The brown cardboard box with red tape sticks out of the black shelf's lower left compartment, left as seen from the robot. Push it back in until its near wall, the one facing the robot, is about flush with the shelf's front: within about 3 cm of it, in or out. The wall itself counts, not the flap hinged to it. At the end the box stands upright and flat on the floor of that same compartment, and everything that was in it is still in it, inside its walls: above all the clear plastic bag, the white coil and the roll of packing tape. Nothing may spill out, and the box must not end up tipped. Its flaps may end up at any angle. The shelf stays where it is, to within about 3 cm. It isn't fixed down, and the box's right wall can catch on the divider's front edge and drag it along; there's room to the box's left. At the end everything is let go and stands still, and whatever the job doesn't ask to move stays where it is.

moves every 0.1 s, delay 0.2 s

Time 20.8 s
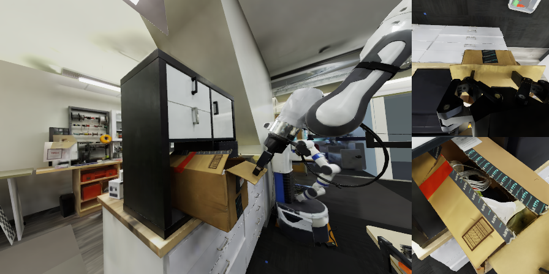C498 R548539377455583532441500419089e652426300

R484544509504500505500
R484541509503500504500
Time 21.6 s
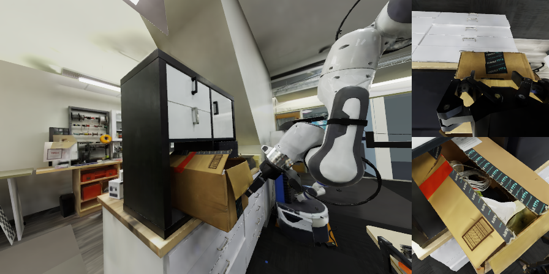C498 R541561385449576540440503420089e620433317

R479508503498499504500
R482501501498499504500
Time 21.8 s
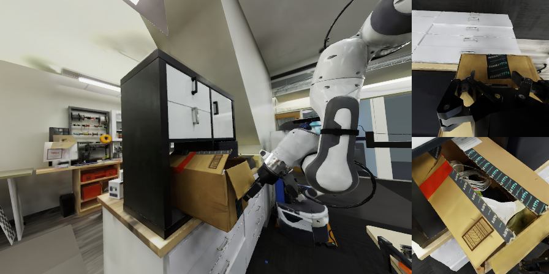C498 R539565386449576541440503420089e615436318

R485497500498499503500
R487494499497499503500
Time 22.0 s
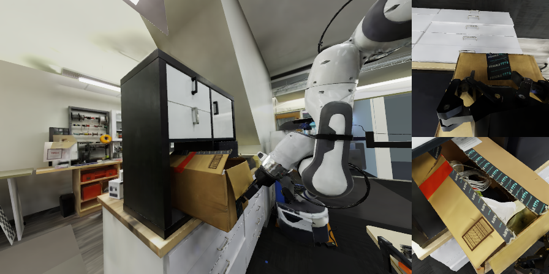C498 R537565388449575541440503420089e612438319

R487491500497499503500
R485487499498499503500
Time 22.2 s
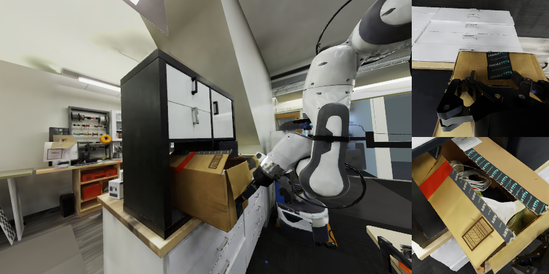C498 R536566388449575542440503420089e611438319

R484483499498498503500
R482479499499498503500
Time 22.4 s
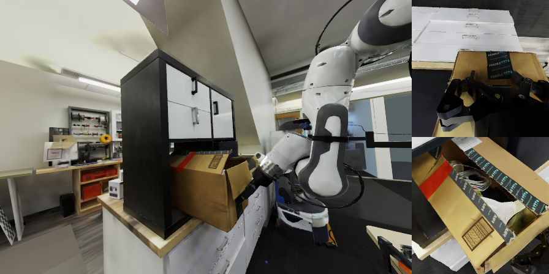C498 R535566389448575541440503420089e611438320

R480476499499498504500
R478473498499498504500
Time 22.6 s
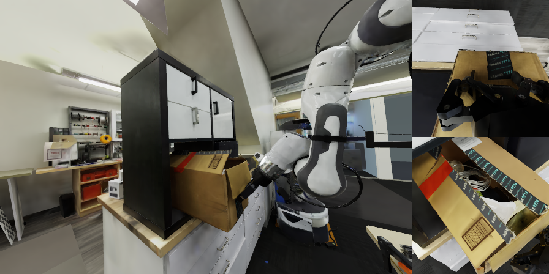C498 R535566389449575541440503420089e611438320

R476471498499498505500
R472470499500498505500
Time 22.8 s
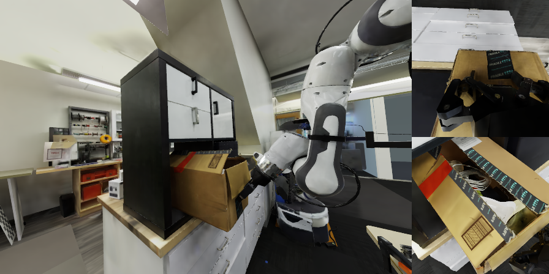C498 R534565389449576541440503420089e611438320

R469468500500498505500
R467469502500498505500
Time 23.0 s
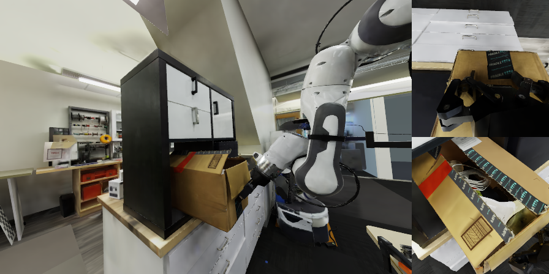C498 R534566389449576541440503420089e611438320

R465470502500498505500
R462471504501498505500
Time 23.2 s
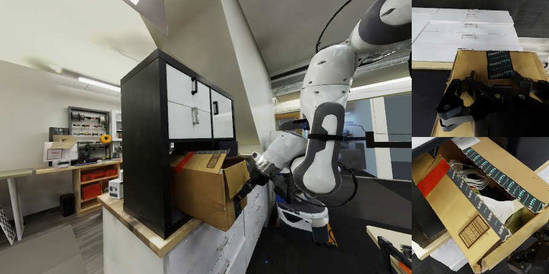C498 R532565389449576541440503420089e611438320

R461473506501498505500
R460475508501498505500e501501505
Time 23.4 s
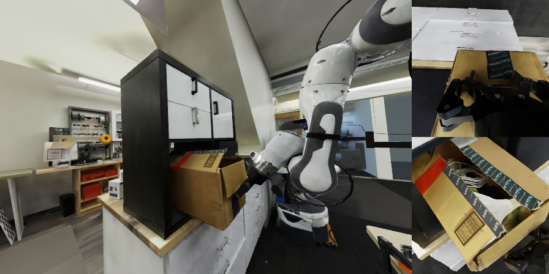C498 R530564390449576540440502420089e611438319

R459477510501498505500
R459479513501499505500
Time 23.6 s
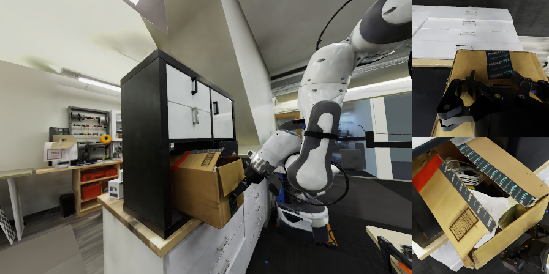C498 R527563390449576540440502420089e611438319

R460481517501499505500
R461482519501499504500
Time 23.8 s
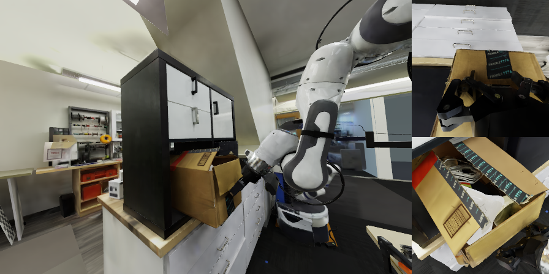C498 R523562390448576539441501419089e610439320

R461482520501499504500
R462482520501499504500
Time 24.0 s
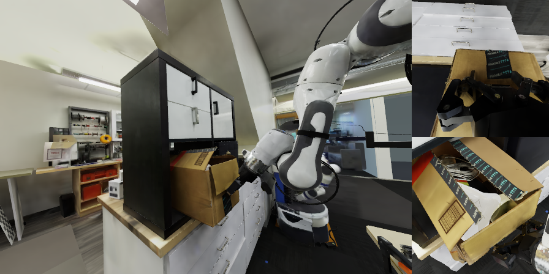C498 R521562392448576539441501420089e609440321

R462481520502499505500
R462481520502499505500
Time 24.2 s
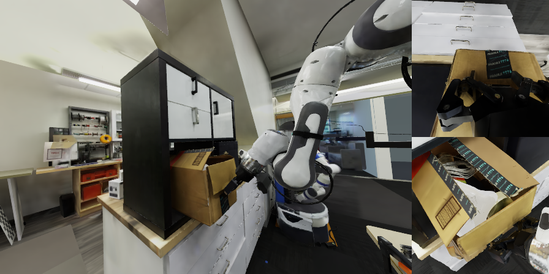C498 R519562393449576540440501420089e609440322

R462482519501499504500
R462482519501498504500
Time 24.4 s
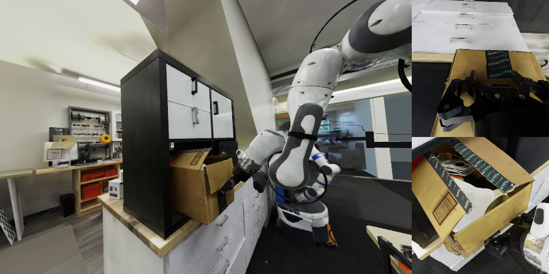C498 R515562396448576540440502420089e607442323

R462481519501498504500
R463480520502498504500
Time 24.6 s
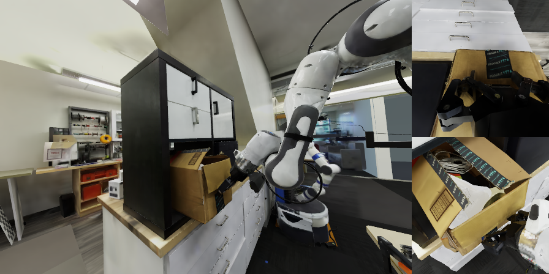C498 R513563398449576540440501420089e606443324

R463480521502498504500
R463480520502498504500
